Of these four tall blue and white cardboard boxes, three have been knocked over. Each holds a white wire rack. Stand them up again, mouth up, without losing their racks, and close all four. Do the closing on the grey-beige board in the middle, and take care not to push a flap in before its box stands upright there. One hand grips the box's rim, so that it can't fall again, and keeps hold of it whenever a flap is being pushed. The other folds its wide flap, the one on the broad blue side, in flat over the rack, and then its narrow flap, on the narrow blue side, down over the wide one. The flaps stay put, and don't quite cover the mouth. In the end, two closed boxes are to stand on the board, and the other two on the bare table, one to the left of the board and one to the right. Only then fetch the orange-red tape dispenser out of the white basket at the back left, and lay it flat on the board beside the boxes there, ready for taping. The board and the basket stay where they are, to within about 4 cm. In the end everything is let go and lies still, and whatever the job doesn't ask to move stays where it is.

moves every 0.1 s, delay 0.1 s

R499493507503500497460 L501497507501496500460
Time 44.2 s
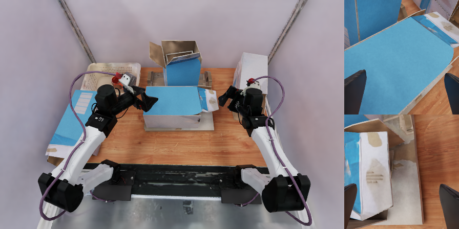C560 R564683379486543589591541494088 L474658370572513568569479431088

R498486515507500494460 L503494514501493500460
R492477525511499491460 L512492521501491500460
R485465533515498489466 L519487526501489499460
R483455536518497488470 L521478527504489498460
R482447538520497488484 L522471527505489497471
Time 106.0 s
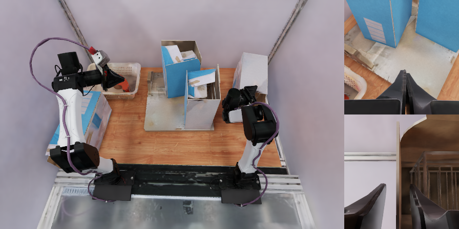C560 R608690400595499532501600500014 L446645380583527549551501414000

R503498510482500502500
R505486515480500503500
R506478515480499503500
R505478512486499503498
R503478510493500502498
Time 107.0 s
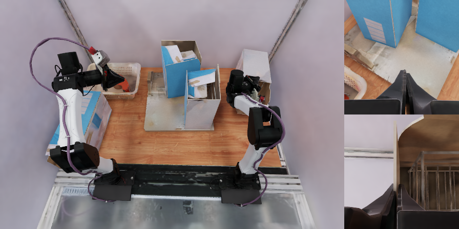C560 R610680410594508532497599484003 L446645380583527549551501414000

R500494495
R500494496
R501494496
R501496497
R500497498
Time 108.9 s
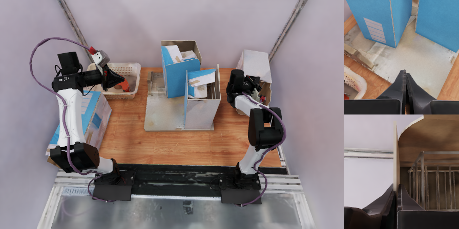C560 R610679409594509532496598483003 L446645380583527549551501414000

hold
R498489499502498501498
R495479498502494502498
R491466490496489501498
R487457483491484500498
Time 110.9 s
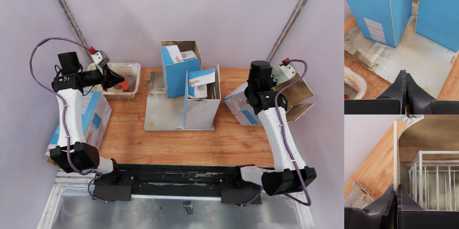C560 R591650381557534575564539433003 L446645380583527549551501414000

R466518481476468488498
R467518480478468489498
R469518479479469489498
R472516481482472491498
R475515484485476493498
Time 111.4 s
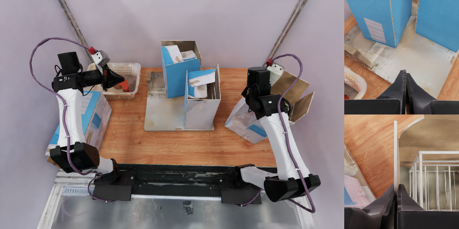C560 R583657372539549578586511450003 L446645380583527549551501414000

R480512493489481494498
R485510501493486495498
R488508505496489497498
R490506507498492499498
R490506507498493500498
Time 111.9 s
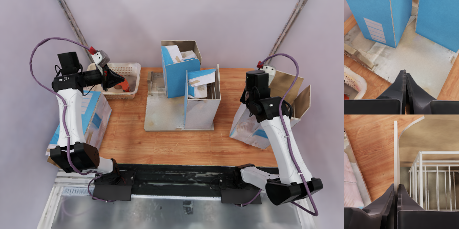C560 R580659368531554578593499463003 L446645380583527549551501414000

R490506507499495501498
R490507508499495501498
R490507508499495502498
R491506507499496502498
R493503507500497501498
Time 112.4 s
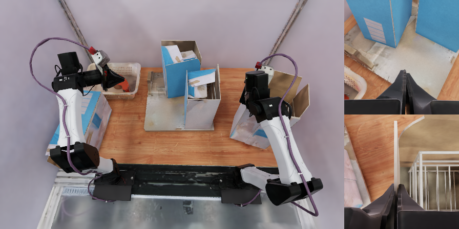C560 R579660368529555578594498466003 L446645380583527549551501414000

R496502506
R498502505
R500501502
hold
hold
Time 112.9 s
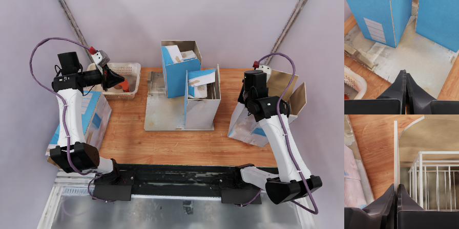C560 R577660370526555579595499469003 L446645380583527549551501414000

hold
R497501489498498500498
R494501480496496500498
R488499466496492500498
R485497455496489500498
R487496455496489500498
R488496453496489499498
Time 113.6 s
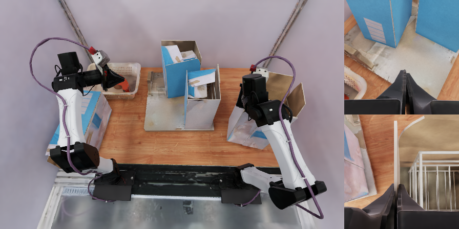C560 R572659363519556581597499478003 L446645380583527549551501414000

R488499454495488498498
R489500459495489498498
R489495458497489499498
R490491458499489499498
R493490465500492500498
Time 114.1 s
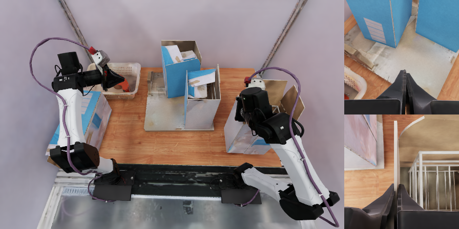C560 R564658348502559581600498499003 L446645380583527549551501414000

R489487468501491501498
R487486471502491501498
R491488478502494500498
R486489481502493501498
R485490484501494501498
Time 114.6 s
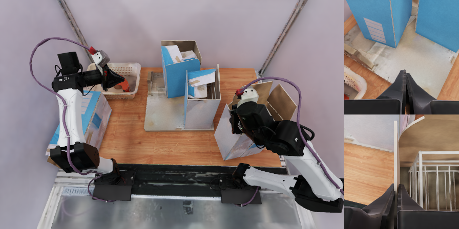C560 R553654336481557580597500524003 L446645380583527549551501414000

R490492487501496500498
R483491485501493500498
R482492484501494500498
R488492486501495499498
R484493484501494500498
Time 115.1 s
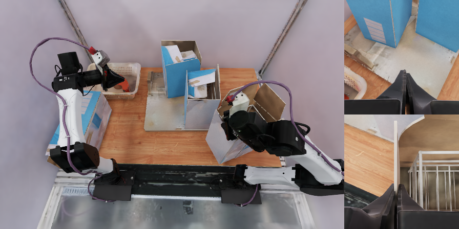C560 R542652328465556575591500542003 L446645380583527549551501414000

R485493483501495499498
R490493486501496499498
R485493482501494500498
R484494483501494500498
R488493485501495499498
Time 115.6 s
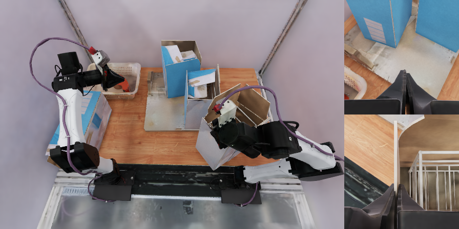C560 R532651320453557567582501557003 L446645380583527549551501414000

R482491483501493500498
R480492483501493500498
R483492485501493500498
R478491485501491502498
R473489485501490503498
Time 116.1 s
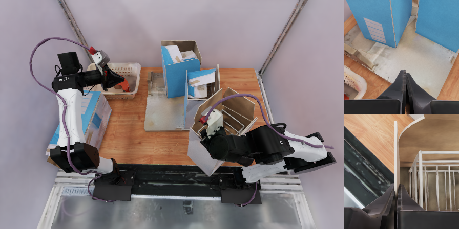C560 R521651311444559559572500569003 L446645380583527549551501414000

R478489487501491502498
R473488485501488502498
R469488485501486502498
R464488484501483502498
R461487484501481503498
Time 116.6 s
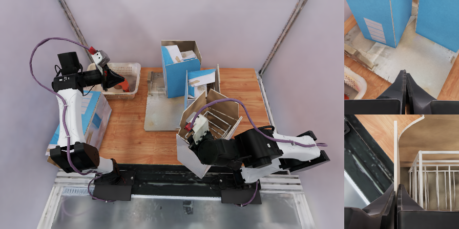C560 R510650305436558551562500578003 L446645380583527549551501414000

R460486486501480504498
R460485489500480505498
R460484492500480505498
R460483493500480506498
R460483494499478506498
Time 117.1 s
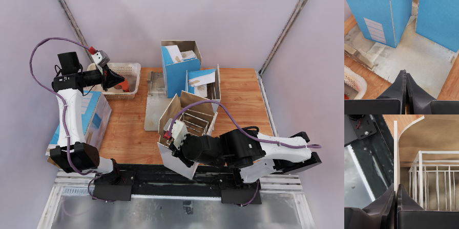C560 R495650300426558534542500591003 L446645380583527549551501414000

R461483496499477507498
R463482502498476507498
R464481505498476508498
R468481512499476508498
R471481516499475508498
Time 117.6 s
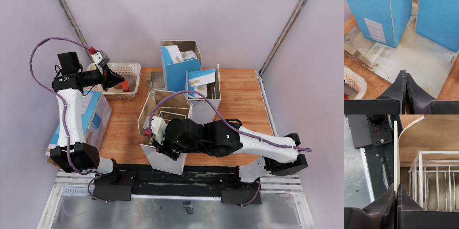C560 R482651303421559515521503598003 L446645380583527549551501414000

R478482524500477508498
R483483530501478508498
R490485534502480508498
R494485535503481508498
R497485523502484507498
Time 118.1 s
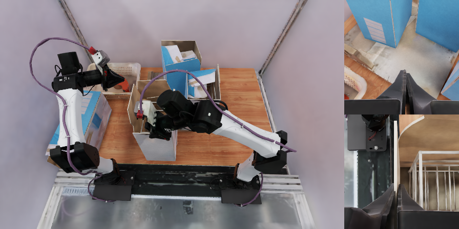C560 R475652318419558500502504600003 L446645380583527549551501414000

R500486521502484506498
R502488523501485506498
R502488518501486506498
R504491525501487506498
R506493528501487505498
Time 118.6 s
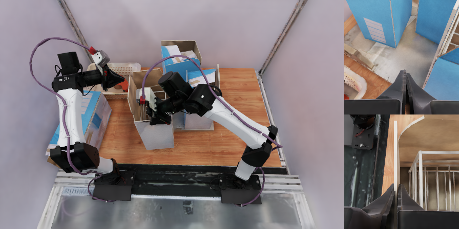C560 R475654332419558491491502600003 L446645380583527549551501414000

R505490522501488506498
R505492523500488507498
R507494522500488506498
R506491520500489507498
R504490517500490507498
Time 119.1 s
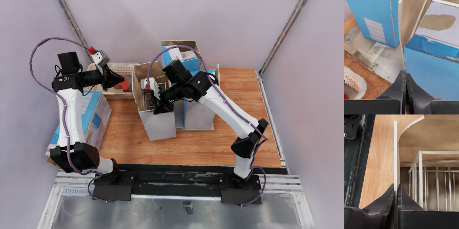C560 R477658346420558486484501599003 L446645380583527549551501414000

R505490513499491507498
R505488510499492507498
R503486505499493507498
R502487501499494506498
R502487499498495505498
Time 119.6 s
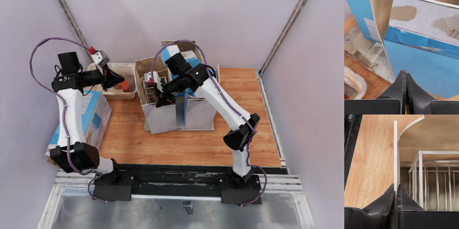C560 R478661355420558484480499598003 L446645380583527549551501414000

R502488499498496505498
R502488499498497505498
R502490499498498504498
R502490500498498504498
R502491501498498504498
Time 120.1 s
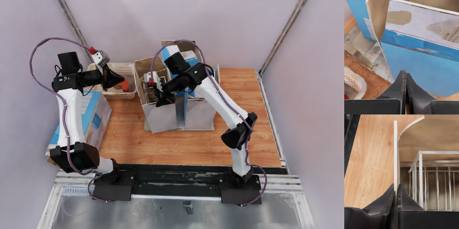C560 R478662356421559483479499598003 L446645380583527549551501414000

R502489500499498504498
R502486498499498505498
R502483496499498505498
R502483496499498506498
R502483496499498506498
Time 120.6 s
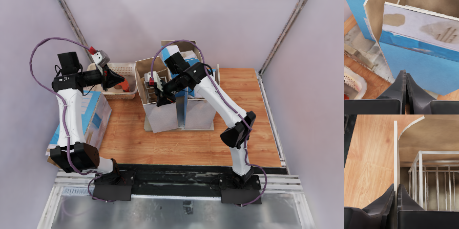C560 R479664358421559484480500598003 L446645380583527549551501414000

R501485495499498505498
R500486494499498505498
R500488495500498504498
R501492496
R501494497
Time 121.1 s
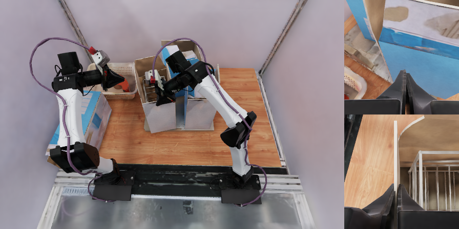C560 R478662357419556481478500597003 L446645380583527549551501414000

R501495498
R502496499
R502496499
R502496499
R501497499
hold
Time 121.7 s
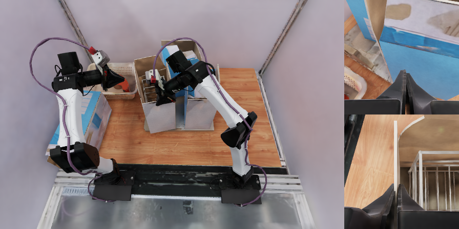C560 R479660356419555481477500597003 L446645380583527549551501414000

hold
R500503502
R500503502
R500503502
R499503501
R499503501
R499503501
R500503502
R500503502
R503502503502501501498
R506502504504501502498
R506507504503501502498
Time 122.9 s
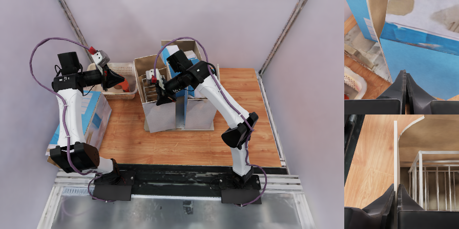C560 R479660356419555481477499597003 L446645380583527549551501414000

R504508503503501502498
R501508502503500502498
R499510501503500502498
R499508500
R500506499501500501498
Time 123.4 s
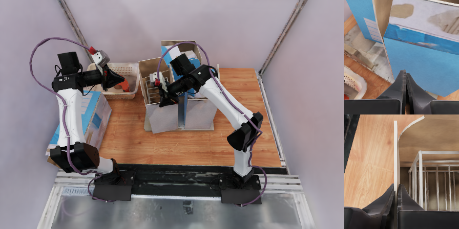C560 R482665357418555483479500598003 L446645380583527549551501414000

R500502499
R499502500
R499502500
R499502500
R499502500
R499503500
R499502500
R499502501
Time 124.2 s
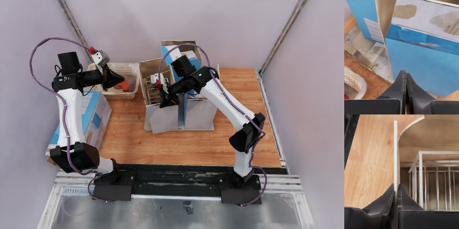C560 R482666357418555483479499598003 L446645380583527549551501414000

R498502501
R498502501
R498502501
R499502501
R499502501
R499502501
R499502501
R499502500
R499502500
R499502500
hold
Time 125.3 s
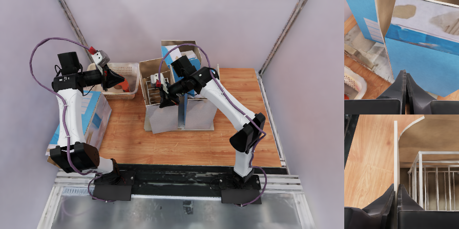C560 R482666357418554483479498598003 L446645380583527549551501414000

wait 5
L514497509501496499500
L528494518501492499500
L537495516500492500500
L536493513499493501500
L528496512497493503500
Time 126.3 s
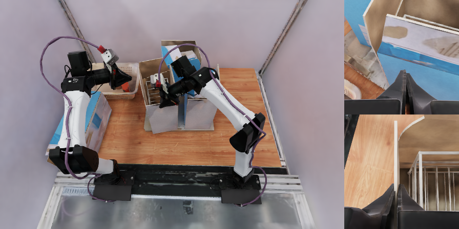C560 R482666357418554483479498598003 L455645382583528549551501414000

L524502512495492506500
L524506512494493510500
L524509513493494513500
L522517512491494514500
L520523510491495514500
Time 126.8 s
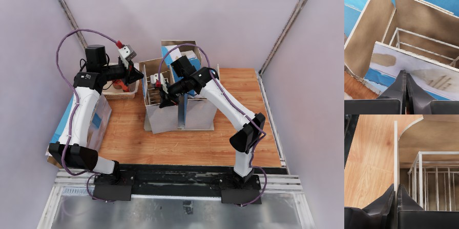C560 R482666357418554483479498598003 L469645385579538548552501414000

L517529508491495514500
L515531506492496514500
L513531506493496514500
L512531506494497514500
L510530506496497512500
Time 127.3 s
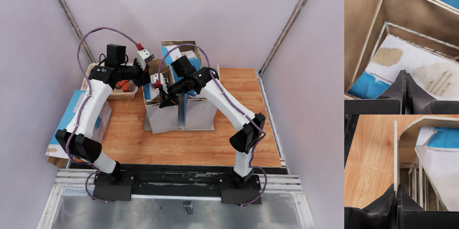C560 R482666357418554483479498598003 L477655386573553544552499415000

L508529506498498511500
L504526504499498507500
L502527503500499505500
L500524503499499504500
L499519501499499503500
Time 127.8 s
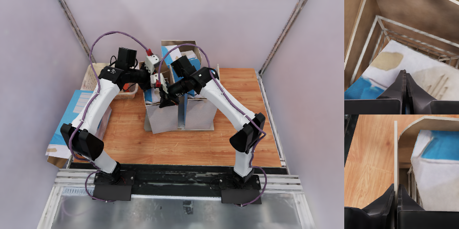C560 R482666357418554484479498598003 L480663386569559542552500415000

L497521497495499505500
L496524493493499506500
L494507489492500506500
L492490485491500505500
L494474487492501500500
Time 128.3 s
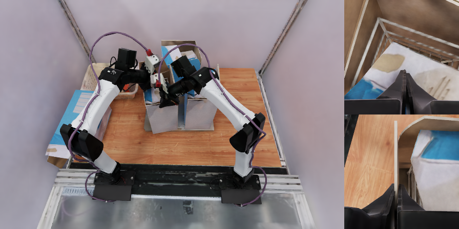C560 R482666357418554484479498598003 L480663386569559542552501415000

L498459494497502493500
L498449500500504483500
L498444506500506475500
L495442511499506471500
L496440512499508469500
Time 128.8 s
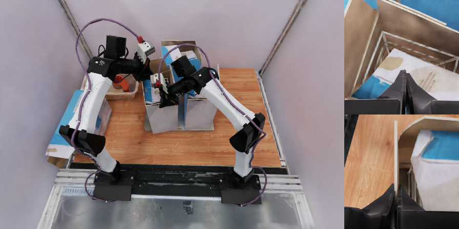C560 R482666357418554484479498598003 L477646387577549541550494413000

L497442519500509470500
L496443525501510471500
L494458536501511475500
L492472544500512478500
L492495548498513483500
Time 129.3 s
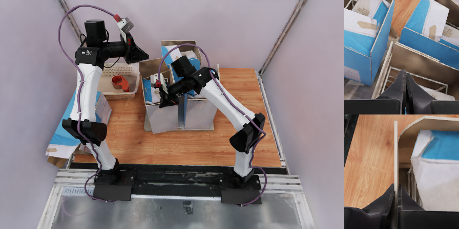C560 R482666357418554484479498598003 L473628398591521536540479411000

L493511548498513486500
L499529533496513490500
L505540518495513493500
L511542501494513496500
L512542494493511498500
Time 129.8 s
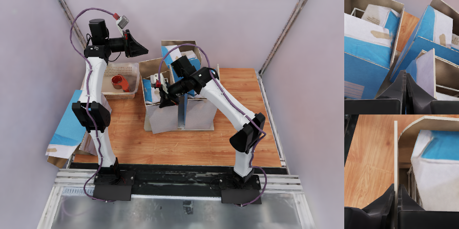C560 R482666357418554483479498598003 L470638414597510523525466409000

L512534493494508499500
L512529493495507499500
L509516495498505499500
L506506496501503499500
L505501497502502500500
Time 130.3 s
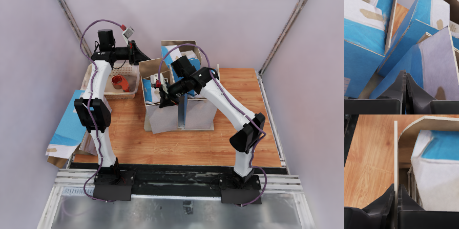C560 R482666357418554483479498598003 L473649412598510515518457411000

L504500497
L504498496
L504498496
L504498496
L503498496
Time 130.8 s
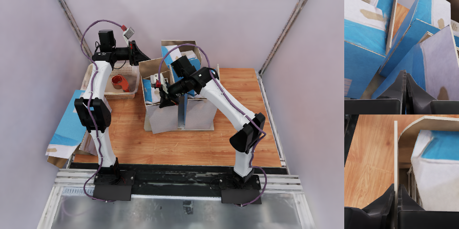C560 R482666357418554483479498598003 L473650412598510515518459411000

L502498497
L500498498
L499498499
L500497499
L500497499
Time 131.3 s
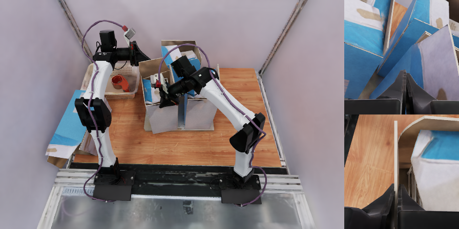C560 R482666357418554483479498598003 L474650411598510514517458411000

L500497500
L499497500
L500497500
L500497500
L500498500
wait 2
L499499491499499500500
L499498482498498501500
L501503470495498507500
L502507463494498512500
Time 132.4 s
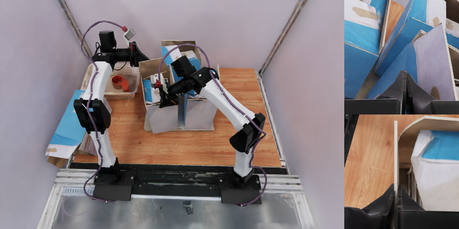C560 R482666357418554483479498598003 L474649408598511514517458411000

L504513464494498518500
L505520466494498522500
L505525471495497524500
L504531475495497524500
L503539481494496524500
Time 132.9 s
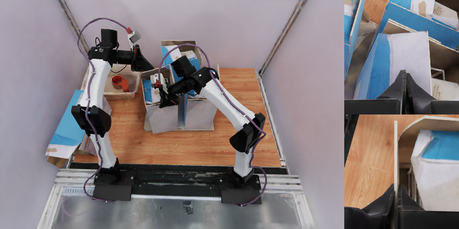C560 R482666357418554483479498598003 L478649395594530513525461411000

L503539485495496524500
L504536488497497521500
L506534490497499519500
L502528494497499513500
L498523498497498510500
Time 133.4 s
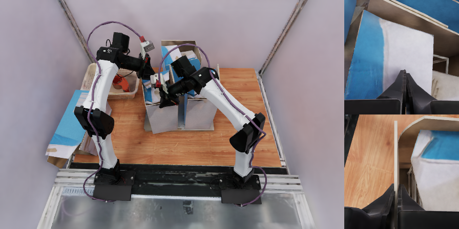C560 R482666357418554483479498598003 L482657390587548512532465412000

L495519501497498507500
L494516502497498505500
L496515501497498504500
L496514501497498504500
L496512501497499503500
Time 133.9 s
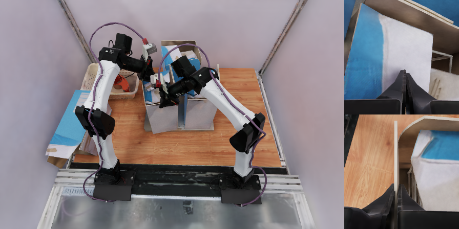C560 R482666357418554483479498598003 L482659390585552512534465412000

L497506501
L498506501
L498506501
L498506501
L498506501
L498506501
L498506501
R499489502502500504498 L498492492497500500500
R497477503504500508498 L498478484495501497500
R496475503504500508498 L496460481497501494500
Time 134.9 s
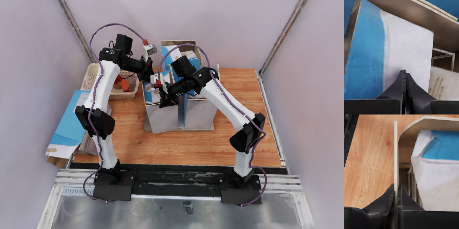C560 R482666357418554483479498598003 L481660389584553512535465413000

R496473503504500509498 L496443484501501490500
R496473503504500509498 L487436480501495486500
R496473503505500509498 L478436475498489482500
R497474502504499509498 L464451470488480480500
R498475501503499508498 L456454469485473479500
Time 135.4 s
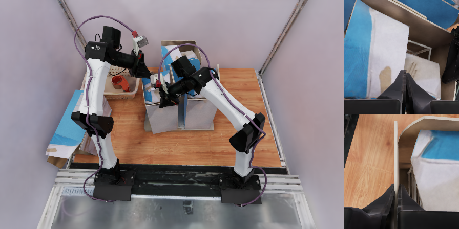C560 R482666357418554483479498598003 L474645383585550519541462417000

R497467502503501508498 L455457470486470479500
R497459502502502507498 L456463474487469479500
R492450489501507507498 L459473476487469479514
R487445475501510508498 L460480477486469478508
R484445456499512508498 L462483477488469478509
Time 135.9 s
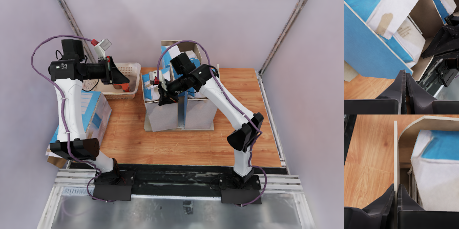C560 R480663358418556486483499598003 L452638371577544547564439453006

R483439445499512510498 L464484477490469479500
R488434442500514513498 L466487477491469479506
R492434447501516514498 L467489477492469480505
R496441450500518514498 L467493478492469480507
R497447451499520514498 L468497478493469480500
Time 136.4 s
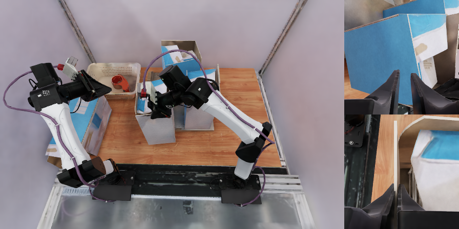C560 R475655336419558493493503600003 L434639361555542572563422498015

R500454453498521514498 L470502477493469479506
R503456455497522514498 L471505476493468479500
R509457460498524515498 L472506477494468479507
R514457466498526515498 L472507477495468480505
R523461474499528515498 L471511477495468480507
